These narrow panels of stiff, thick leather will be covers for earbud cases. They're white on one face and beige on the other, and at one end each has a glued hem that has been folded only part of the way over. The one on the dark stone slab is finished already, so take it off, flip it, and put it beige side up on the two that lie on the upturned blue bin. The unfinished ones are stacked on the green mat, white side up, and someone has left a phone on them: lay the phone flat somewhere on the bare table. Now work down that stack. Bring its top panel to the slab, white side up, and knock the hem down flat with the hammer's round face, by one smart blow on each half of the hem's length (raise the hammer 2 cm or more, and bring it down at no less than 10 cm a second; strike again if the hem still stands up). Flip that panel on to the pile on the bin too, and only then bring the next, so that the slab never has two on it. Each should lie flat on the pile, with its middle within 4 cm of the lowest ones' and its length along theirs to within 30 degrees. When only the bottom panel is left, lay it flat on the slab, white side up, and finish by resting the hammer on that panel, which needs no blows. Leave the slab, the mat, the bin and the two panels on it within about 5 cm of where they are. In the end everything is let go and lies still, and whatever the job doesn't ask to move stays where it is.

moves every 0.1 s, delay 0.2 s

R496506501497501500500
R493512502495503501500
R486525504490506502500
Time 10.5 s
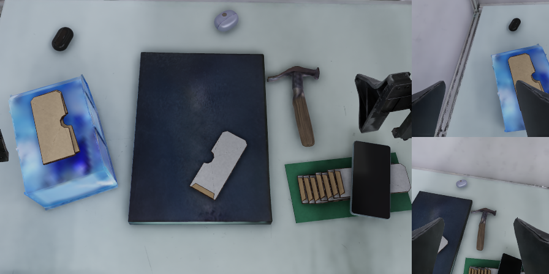C567 R554614326480514597598500520085 L401641319472526593595521523085

R482535505486509502500
R487535506486511502500
R489540507484514502500
R492542506483516502500
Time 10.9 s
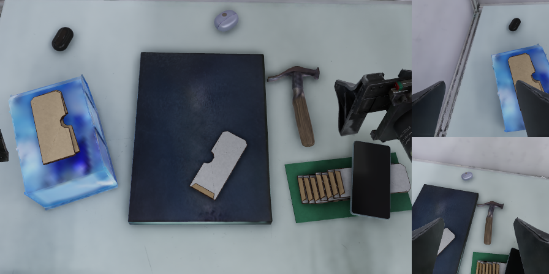C567 R547619326480522595598503520085 L401641319472526593595521523085

R490540505484515502500
R488539503484515503500
R488537503485516503500
R488532503486515503500
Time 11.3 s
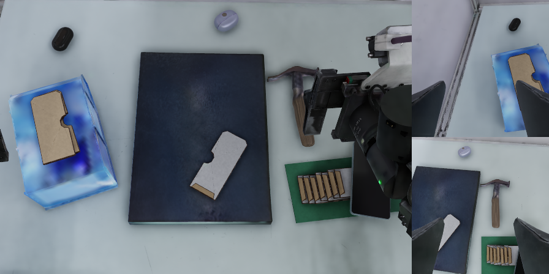C567 R541633329488539591599506511085 L401641319472526593595521523085

R487531503486515503500
R487531503486515504500
R487528502487514504500
R486531502486514503500
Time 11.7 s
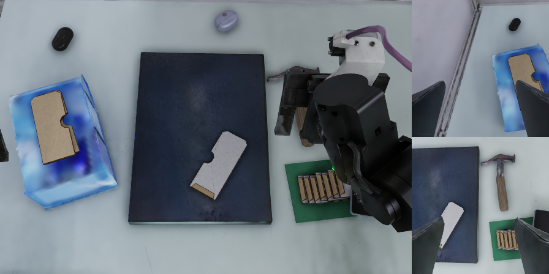C567 R535646331496555584600508499085 L401641319472526593595521523085

R485532502486514503500
R485530502487513502500
R484532501486513502500
R483533501486513502500
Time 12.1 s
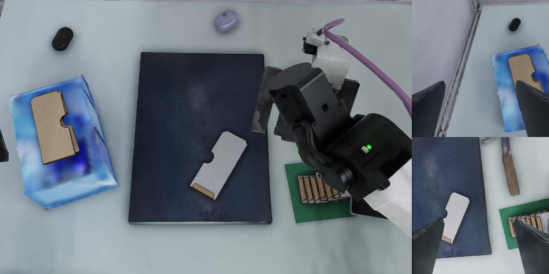C567 R528657333502568574599510487085 L401641319472526593595521523085

R482530500486512502500
R480533499485511503500
R479535498484511503500
R480533497484511503500
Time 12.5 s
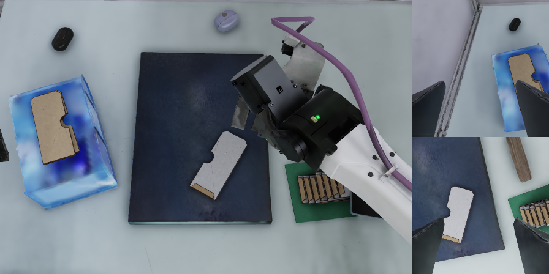C567 R523669335509578562596509475085 L401641319472526593595521523085

R479534497483511502500
R479535496483511502500
R481533496484510502500
R482536494483509502500
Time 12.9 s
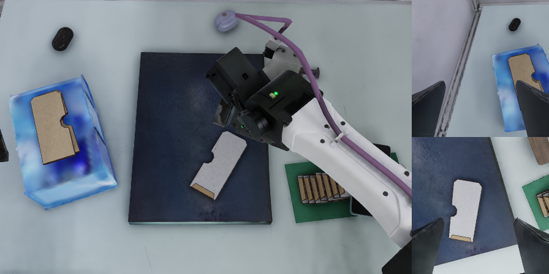C567 R516680337512587548593507464085 L401641319472526593595521523085

R484534494484509501500
R486532495486508501500
R492529495489507500500
R497523494492505500500
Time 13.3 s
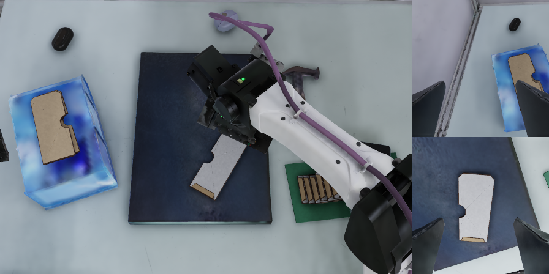C567 R509692337512593533590504456085 L401641319472526593595521523085

R499517496495504500500
R500514496496503499500
R501515497497502498500
R503515496497502498500
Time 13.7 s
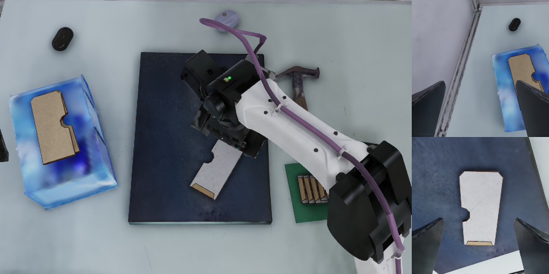C567 R506699337512596526588502452085 L401641319472526593595521523085

R504515496497502497500
R506515495498501497500
R506516495498501497500
R507516495497501497500
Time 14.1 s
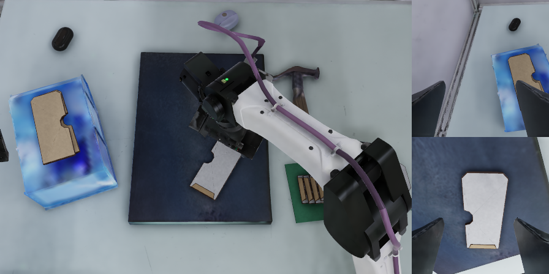C567 R505702337511596525587503451085 L401641319472526593595521523085

R506512496498501497500
R505508496498501497500
R506508495498501497500
R507507495497501496500
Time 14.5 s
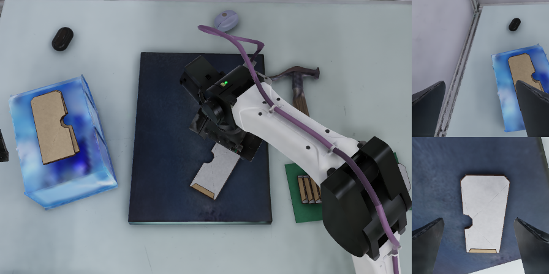C567 R505704337511596525587503451085 L401641319472526593595521523085

R508507495497501496500
R508507494497501496500
R507505495498501497500
R506503496498501497500
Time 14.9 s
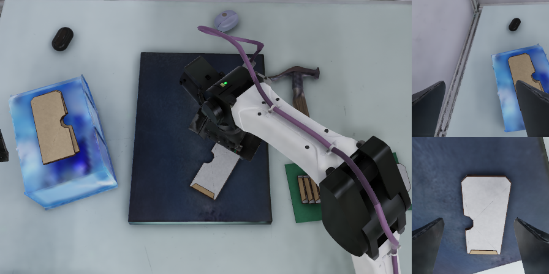C567 R505705337511596525587503451085 L401641319472526593595521523085

R505502497
R504500498
R502499500
R501498501
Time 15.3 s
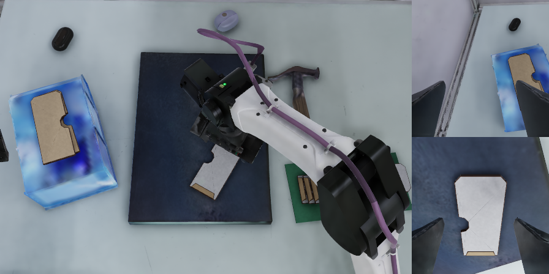C567 R506706336513596523587500450085 L401641319472526593595521523085

R500498502
R500498502
R500498503
R499498503
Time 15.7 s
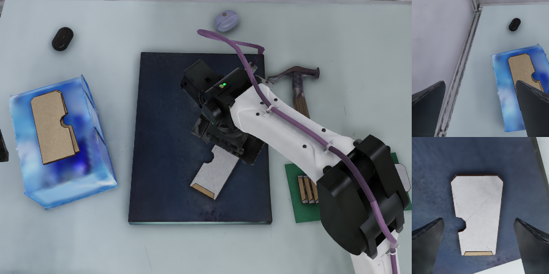C567 R506706335514597522587499450085 L401641319472526593595521523085

R499498502
R499499502
R499498502
R499499502
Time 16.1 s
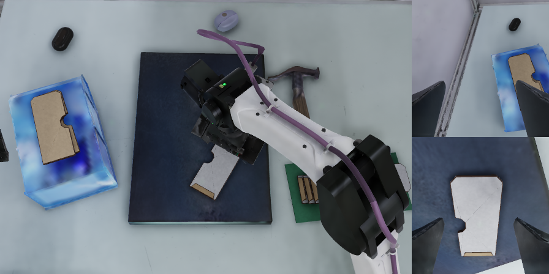C567 R507706336514596522587499450085 L401641319472526593595521523085

R498503503501499501500
R499508503
R499511504
R500514503
R501516501500499500500
R502515499
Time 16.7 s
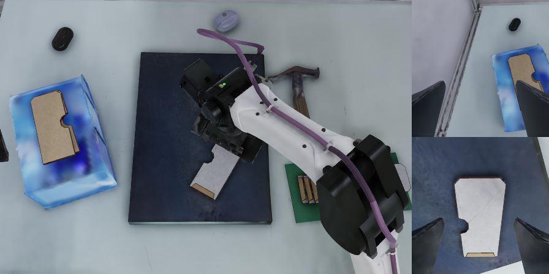C567 R506707337513596524587500450085 L401641319472526593595521523085

R503515498
R503514499
R503513499
R503511498
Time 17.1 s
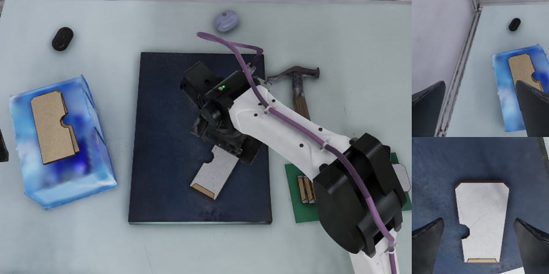C567 R506709337513596524587501450085 L401641319472526593595521523085

R503509498
R503508498
R504508498
R504508498
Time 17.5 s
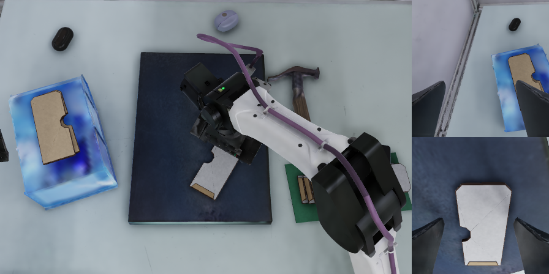C567 R505710337513596525587501450085 L401641319472526593595521523085

R504507498
R502505498
hold
hold
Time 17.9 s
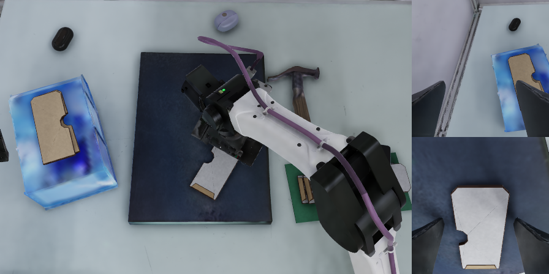C567 R506712337513596524587500450085 L401641319472526593595521523085

hold
hold
hold
R500499499500500500464
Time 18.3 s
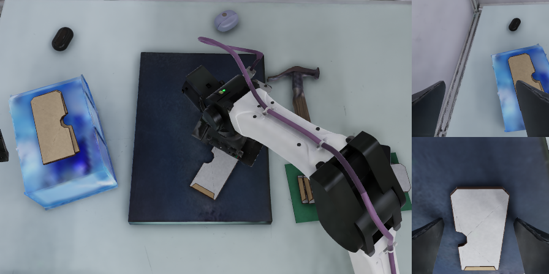C567 R506712337513596524587500451085 L401641319472526593595521523085

R500500499500500500464
R501500499500500500475 L504501501499501498500
R501500499500500500489 L508503502498502495500
R501500499500500500489 L519506505496505489500
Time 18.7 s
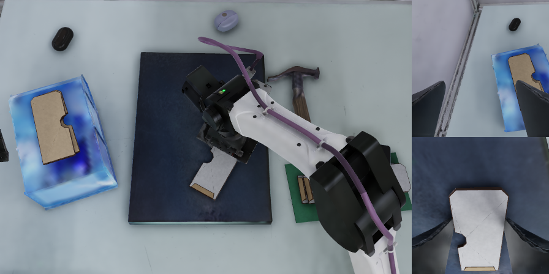C567 R506712337513596524587500451062 L401641319472526592595521523085

R500500499500500500489 L528507507495507483500
R500494499 L538506509494510478500
R500488499 L542503509494511476500
R500476501501499504490 L544503508494512474500
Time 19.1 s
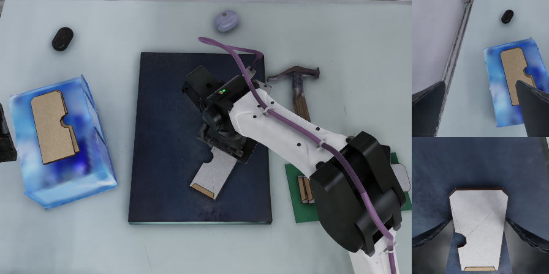C567 R506712337513596524587500451062 L405645321477534591597514519085

R498464503502498507490 L545503507494512473500
R496455506504497514490 L547503507494512472500
R492447509506495521490 L548502507494513472500
R488444512508494528490 L549500507495513472500
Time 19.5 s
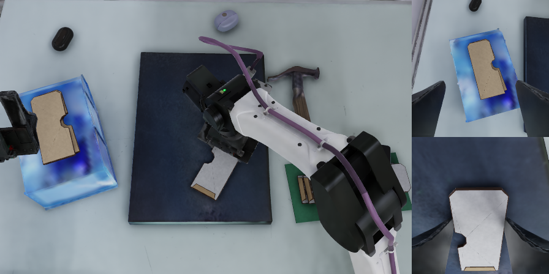C567 R507711337513596523588500452062 L416649324494546589599494509085

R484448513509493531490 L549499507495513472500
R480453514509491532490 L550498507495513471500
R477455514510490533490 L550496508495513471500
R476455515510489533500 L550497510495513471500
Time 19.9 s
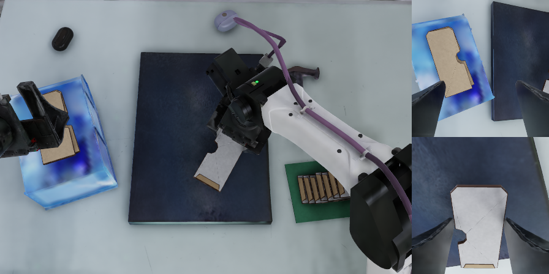C567 R508700339494596528587519454056 L428655327515554583596471502085

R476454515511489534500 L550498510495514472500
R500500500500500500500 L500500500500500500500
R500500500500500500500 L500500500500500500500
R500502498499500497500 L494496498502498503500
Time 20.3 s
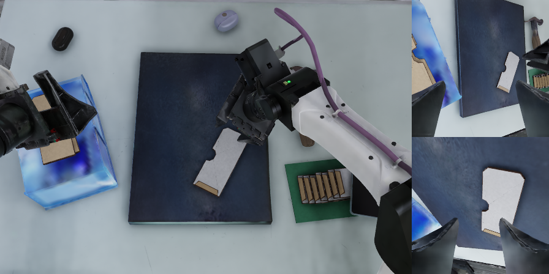C567 R507694342471590531582541459050 L439657329535555576586449497085

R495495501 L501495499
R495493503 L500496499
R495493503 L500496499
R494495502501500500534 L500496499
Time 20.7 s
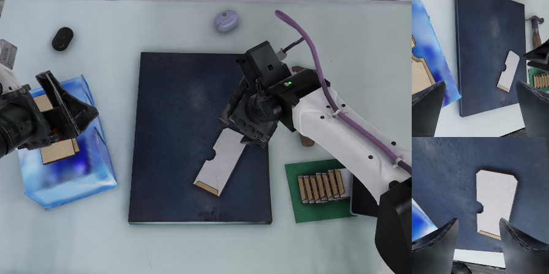C567 R508696341474592530583537458050 L439658329533555576587450498085

R494498501500500497534 L500495499
R494503501499501490524 L500496499
R492508501498501485500 L500496499
R491511500498502480500 L500496499
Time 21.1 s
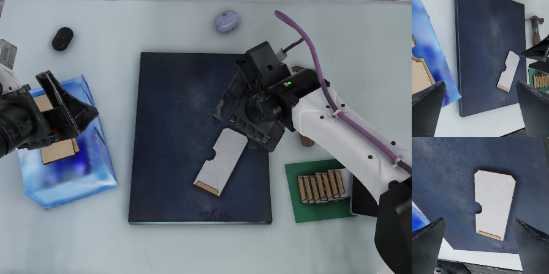C567 R509697341476593530584535458083 L439658329533555576587450498085

R495514498497503477500 L500497500
R499515498497504478500 L499498501
R502515498498505480500
R505509499499505486500
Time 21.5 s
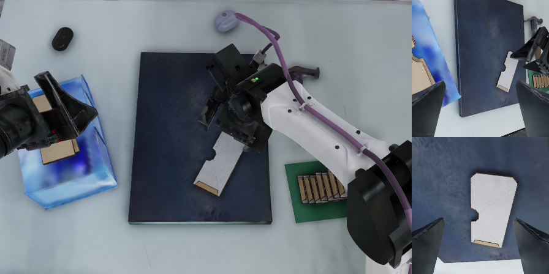C567 R505702340493596526589518459084 L439657329533555577587450498085

R505507500500505490500
R502504502501504495500
R499503504502503497500
R496503503502502498500
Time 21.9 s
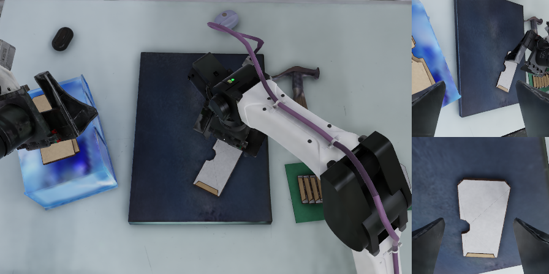C567 R507707339508597523590503457084 L439657329533555577587450498085

R496504503502502499500
R496505502
R496505502
R496506502
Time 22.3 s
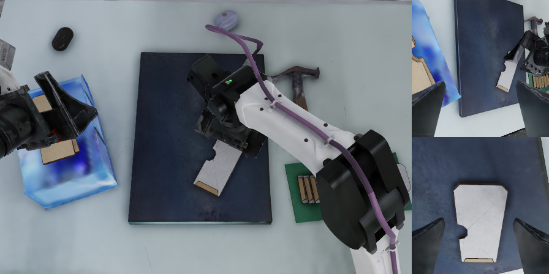C567 R507709339510597523590501456084 L439657329533555577587450498085

R496507501
R496506501
R497504501
R497503501
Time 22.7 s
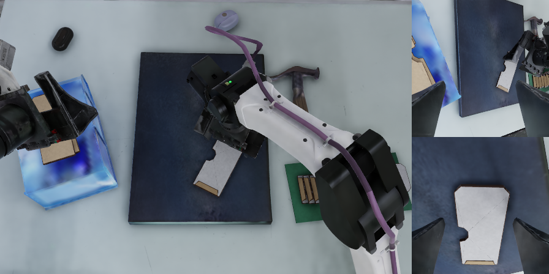C567 R507710339510597524590502456084 L439657329533555577587450498085

R496502501
R497502501
R497501501
R498499501
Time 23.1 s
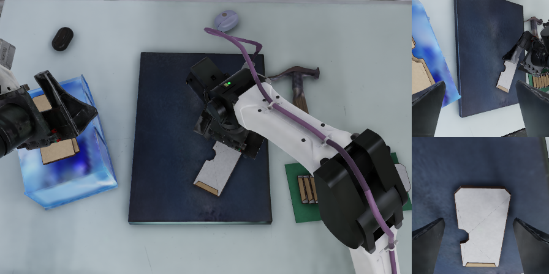C567 R507711339510597524590501456084 L439657329533555577587450498085

R499498502
R499498502
R499497502
R499497502
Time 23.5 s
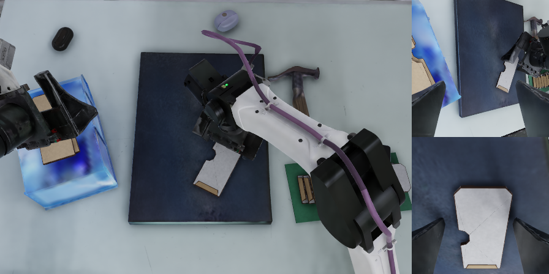C567 R506712339511596524589501455084 L439657329533554577587450498085

R499498501
R499498501
R499498501
R499498501
R500499501
R501501500
hold
R501501500
R502502499
R503502498
R502502498
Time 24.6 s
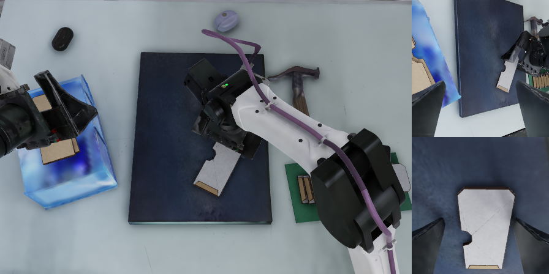C567 R506711340510596525589502455084 L439657329533554577587450497085

R503502498
R503502498
R503501498
R502500499
hold
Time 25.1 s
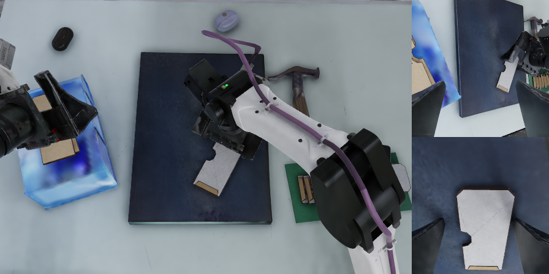C567 R506712340510596525589502455084 L439657329533554577587450497085

hold
hold
R501499499500500500466
R502499498500500500466
R501499499500500500476
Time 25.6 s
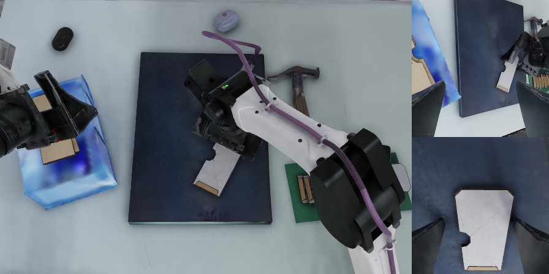C567 R506712339511596524589501455079 L439657329533554577587450497085

R501499499500500501489
R501499499500500500489
R500499499500500500489
hold
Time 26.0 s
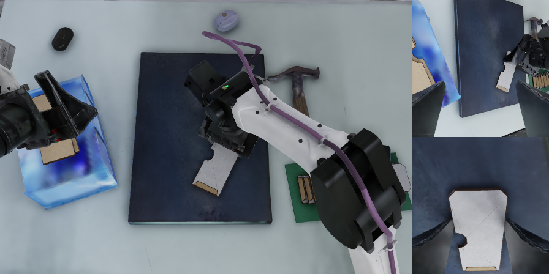C567 R507712339511596525589501455062 L439657329533554577587450497085

hold
R500496500
R500492500
R498483501
R496475502
R495471504
R495473505
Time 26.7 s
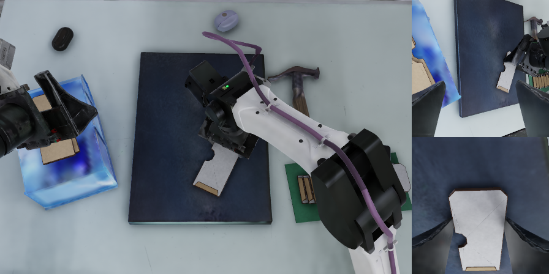C567 R507711339511596524589501455062 L439657329533554577587450497085

R497481502
R499488500
R498490501
R497490503
